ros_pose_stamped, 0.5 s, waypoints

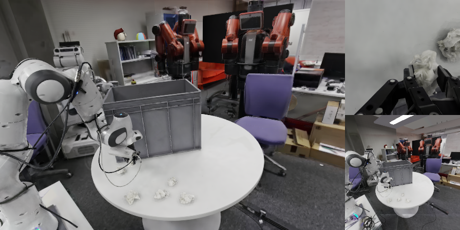R 497 57 68, 8 13 -99, -48 87 8, 36. Camera 63 -768 745, 64 65 -40, 69 -72 -7
pose: {position: {x: 0.4971, y: 0.0570, z: 0.0679}, orientation: {x: -0.245, y: 0.966, z: 0.055, w: 0.055}}
gripper: {position: 0.0363}

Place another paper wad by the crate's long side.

pose: {position: {x: 0.5142, y: 0.0622, z: 0.0279}, orientation: {x: -0.249, y: 0.964, z: 0.057, w: 0.069}}
gripper: {position: 0.0001}
